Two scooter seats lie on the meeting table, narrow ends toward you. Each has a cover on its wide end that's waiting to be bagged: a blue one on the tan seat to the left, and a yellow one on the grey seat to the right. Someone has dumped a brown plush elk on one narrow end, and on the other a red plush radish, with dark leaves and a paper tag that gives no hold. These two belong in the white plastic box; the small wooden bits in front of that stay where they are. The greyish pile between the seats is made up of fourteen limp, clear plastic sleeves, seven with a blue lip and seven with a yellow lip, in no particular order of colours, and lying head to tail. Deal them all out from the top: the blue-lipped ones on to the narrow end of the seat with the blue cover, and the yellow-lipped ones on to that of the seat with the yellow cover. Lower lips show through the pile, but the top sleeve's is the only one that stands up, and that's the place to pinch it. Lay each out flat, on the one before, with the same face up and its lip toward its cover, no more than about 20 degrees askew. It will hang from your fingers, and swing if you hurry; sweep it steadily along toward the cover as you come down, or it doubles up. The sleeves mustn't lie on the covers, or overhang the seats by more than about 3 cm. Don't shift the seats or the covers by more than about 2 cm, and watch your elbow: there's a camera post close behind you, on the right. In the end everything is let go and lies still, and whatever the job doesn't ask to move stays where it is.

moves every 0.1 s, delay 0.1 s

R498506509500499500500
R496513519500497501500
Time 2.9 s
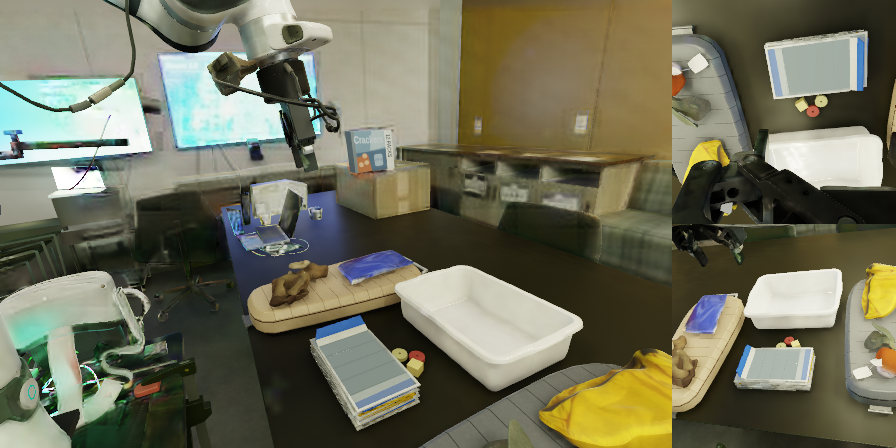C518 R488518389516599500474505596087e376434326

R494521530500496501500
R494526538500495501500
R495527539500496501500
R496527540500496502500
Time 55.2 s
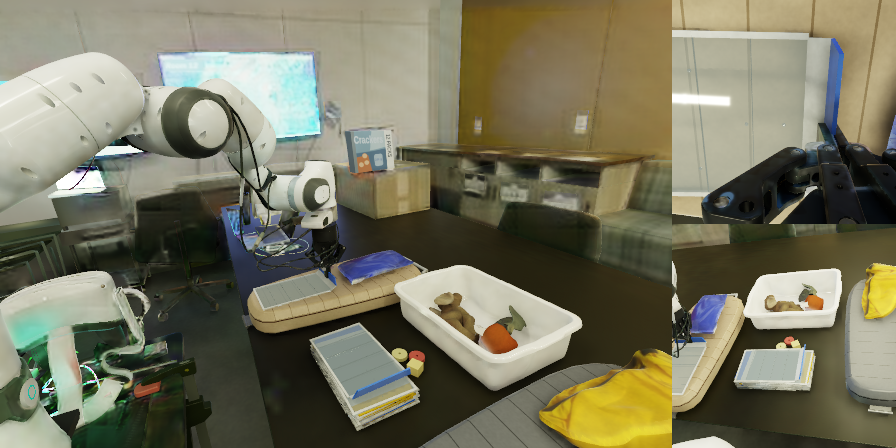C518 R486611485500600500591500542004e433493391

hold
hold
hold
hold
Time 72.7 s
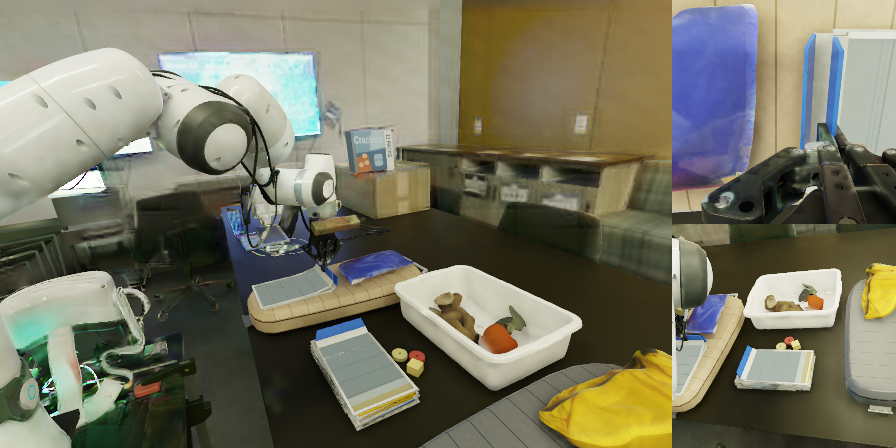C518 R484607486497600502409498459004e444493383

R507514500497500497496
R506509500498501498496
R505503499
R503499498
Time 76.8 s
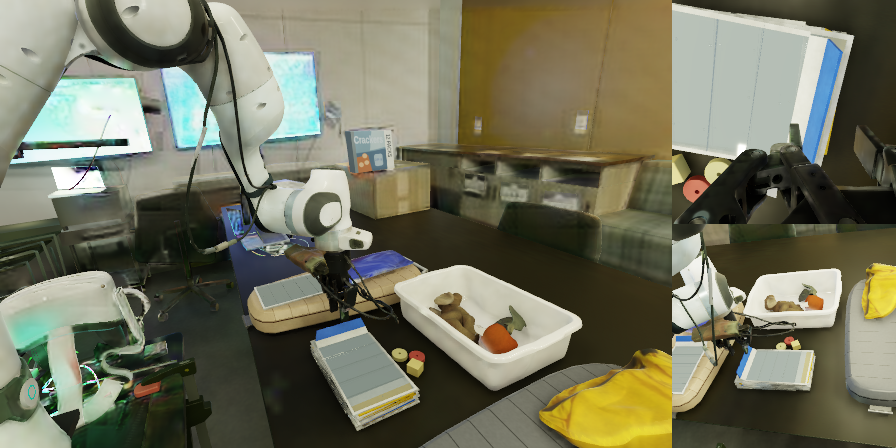C518 R495611427500600497449503586045e442465363

R499523505503509500500
R499522507503506501500
R501520507503504501500
R502518508503503500500
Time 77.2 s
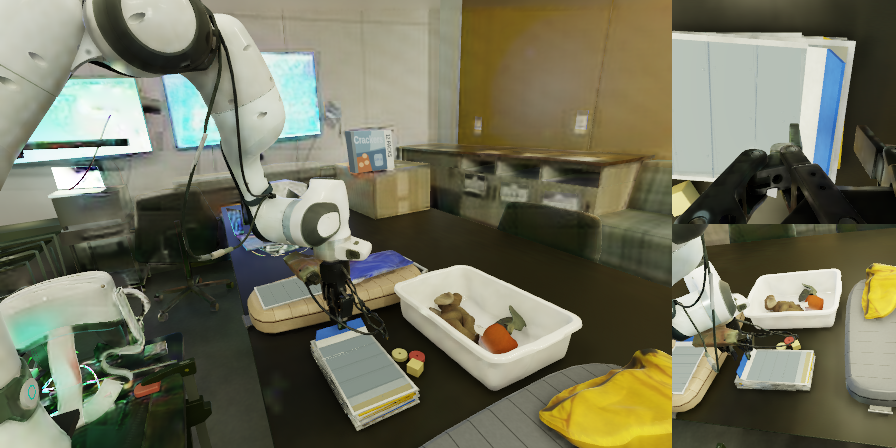C518 R494615425500600497458503591045e442466365

R504517508503503500500
R504517509503503500500
R504517509503502500500
R505514510503502500500
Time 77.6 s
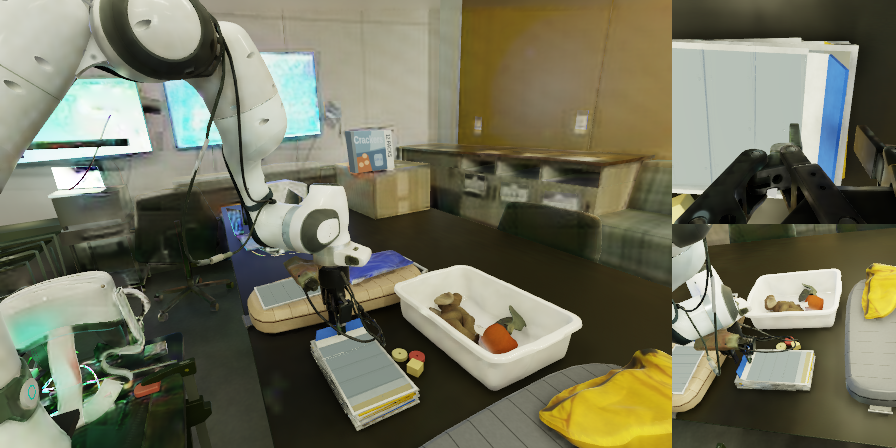C518 R493618425499600497460502591045e443468365

R506512510503502500500
R506510511503501500500
R506508511
R505508510
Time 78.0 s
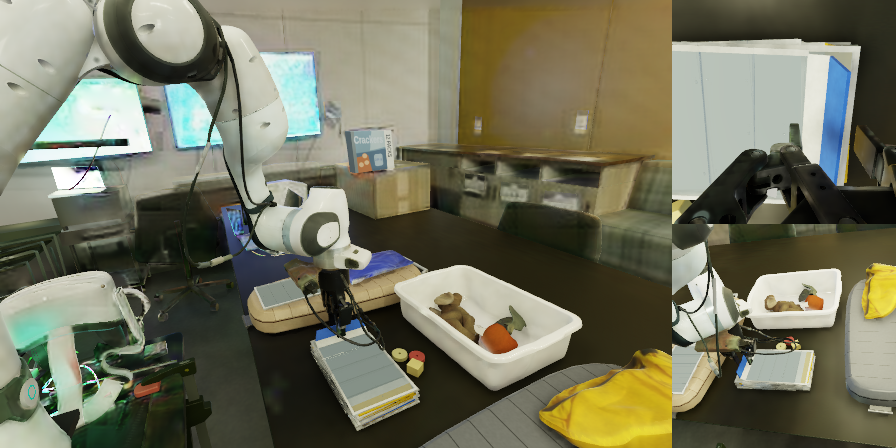C518 R493619425499600497460502592045e444469366

R505508510
R504508508
R503507505
R503504503
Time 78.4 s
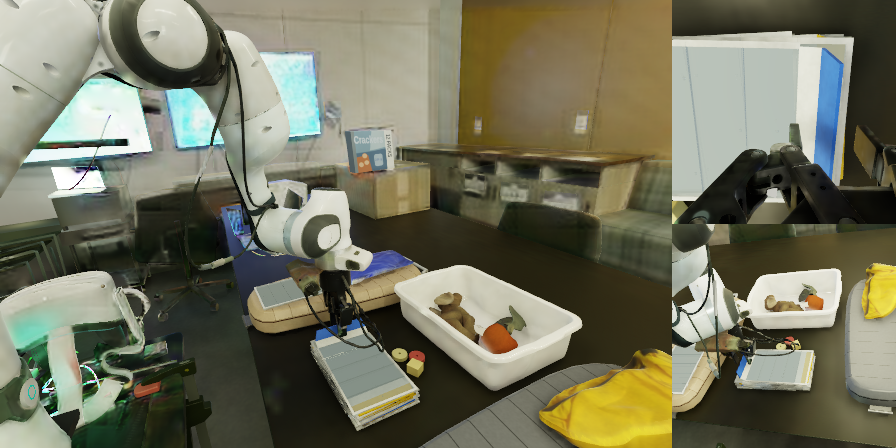C518 R494621427499600499462500592045e444470367

R502501501
hold
R500498499
R499498499
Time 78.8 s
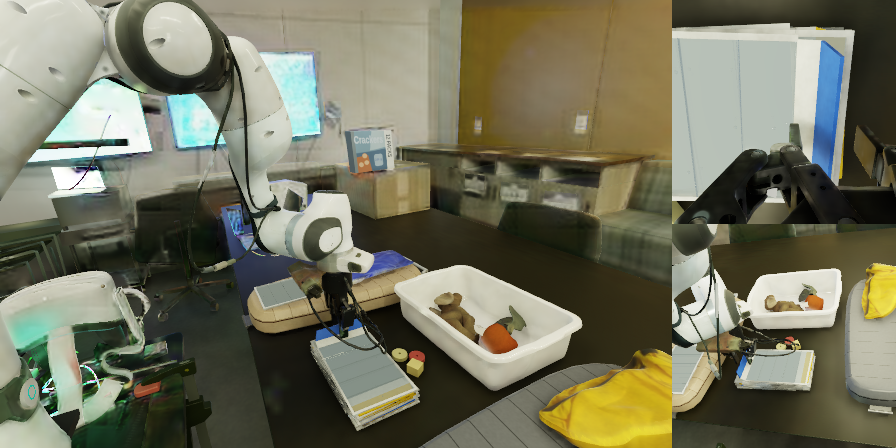C518 R495622428499600500461500592045e445472367

R499498499
R499498498
R499498498
R499498499
R499498499
R499498498
R499498498500500500460
R499499499500500500460
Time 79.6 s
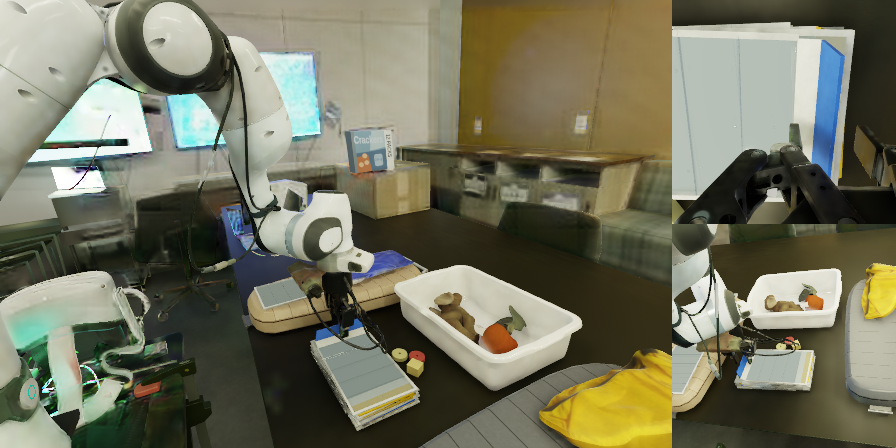C518 R495622428499600500461500592044e445472367

R499499498500500500460
R499500498500500500468
R499500498500500500477
R498499499500500500488
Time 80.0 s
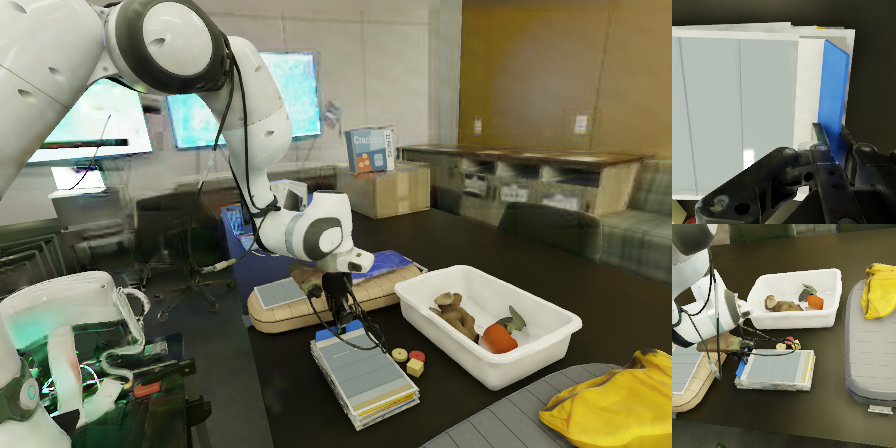C518 R495622428499600500461500592008e445471367

R498492499
R498486499
R498469499
R497455498
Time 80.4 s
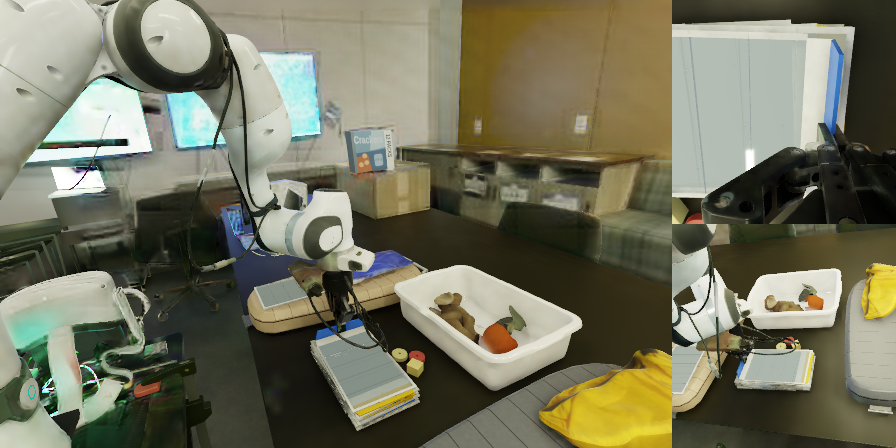C518 R496621428500600500461500592004e444470367

R495440497
R493429496
R492423495
R491421494
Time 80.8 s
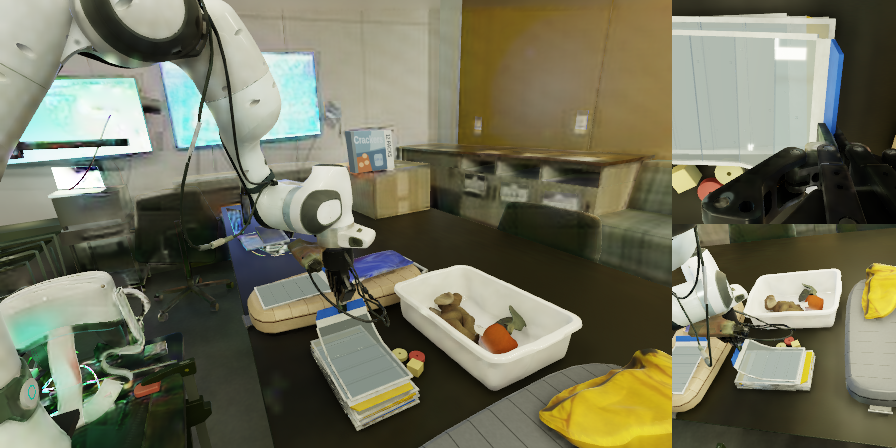C518 R497605429501600501461499592004e439462363

R491426493
R491431492
R491453492
R492474492
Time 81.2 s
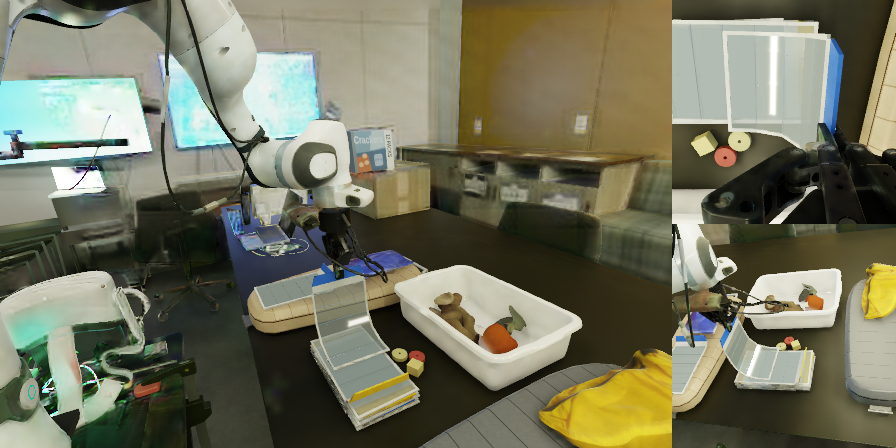C518 R496583429501600501461499592004e431451356

R493491493
R495499494
R496501495
R498499497
